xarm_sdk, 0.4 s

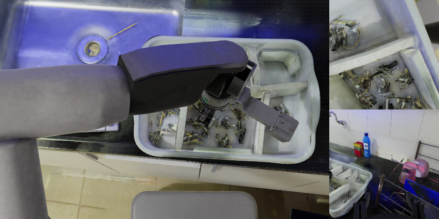R 255 -422 251, 90 37 -25, 39 -92 2, 70. L 356 -38 29, 1 6 -100, -88 48 2, 11. Camera 150 -4 867, 25 7 -97, 2 -100 -7
right.set_servo_cartesian([255.1, -421.5, 251.4, 175.2, -75.7, 27.5])
right.set_gripper_position(850)
left.set_servo_cartesian([356.2, -37.6, 28.6, 178.7, 3.0, -118.5])
left.set_gripper_position(134)

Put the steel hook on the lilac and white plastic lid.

left.set_servo_cartesian([352.6, -37.4, 22.8, 178.3, 2.5, -118.5])
left.set_gripper_position(128)
